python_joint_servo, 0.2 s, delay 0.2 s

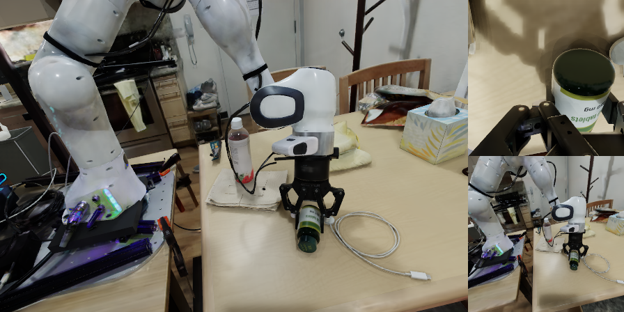R joints 30 46 -43 -127 15 152 100, 464 -227 24, -21 -37 -91, 87 -49 -1, 49. Camera 298 -599 480, 6 85 -52, 97 -17 -17
arm.servo_j([0.515, 0.802, -0.751, -2.208, 0.260, 2.655, 1.743])
arm.gripper.move(0.049)

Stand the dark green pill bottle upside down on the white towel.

arm.servo_j([0.562, 0.677, -0.819, -2.274, 0.234, 2.628, 1.700])
arm.gripper.move(0.009)
